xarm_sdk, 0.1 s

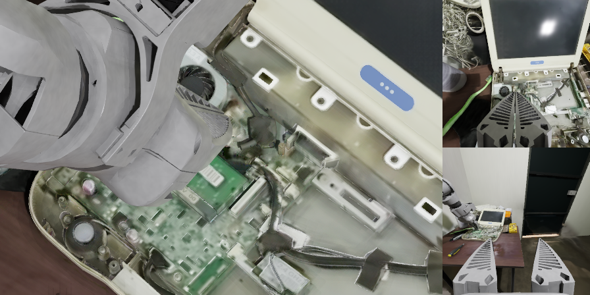R 361 -263 213, 94 0 -34, 1 -100 3, 119. L 702 65 37, 43 -7 -90, -15 -99 0, 0. Camera 447 -143 804, 30 23 -93, 60 -80 -1
right.set_servo_cartesian([360.7, -262.8, 212.8, 174.8, -70.2, 5.4])
right.set_gripper_position(840)
left.set_servo_cartesian([701.8, 64.6, 36.7, 180.0, -25.8, -8.8])
left.set_gripper_position(0)

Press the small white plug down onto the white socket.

left.set_servo_cartesian([703.1, 64.1, 42.5, 179.8, -25.9, -8.8])
